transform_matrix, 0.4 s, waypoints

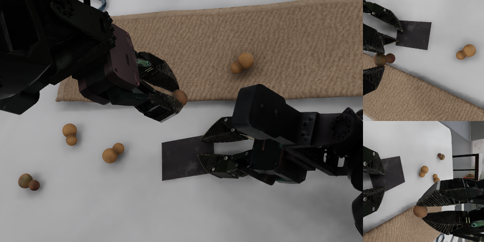R 396 88 10, 13 90 -41, 99 -14 1, 20. L 446 113 82, 12 -21 -97, 94 34 5, 23. Camera 149 -211 710, 35 41 -84, 14 -91 -39
right matrix: 0.048 0.991 0.127 0.396 0.406 -0.135 0.904 0.088 0.913 0.008 -0.409 0.010; gripper: 0.020
left matrix: -0.319 0.940 0.125 0.446 0.917 0.339 -0.210 0.113 -0.239 0.047 -0.970 0.082; gripper: 0.023

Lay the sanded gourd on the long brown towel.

right matrix: 0.061 0.991 0.122 0.392 0.421 -0.137 0.896 0.086 0.905 -0.003 -0.426 0.001; gripper: 0.019
left matrix: -0.306 0.939 0.159 0.499 0.917 0.335 -0.217 0.098 -0.257 0.080 -0.963 0.072; gripper: 0.000
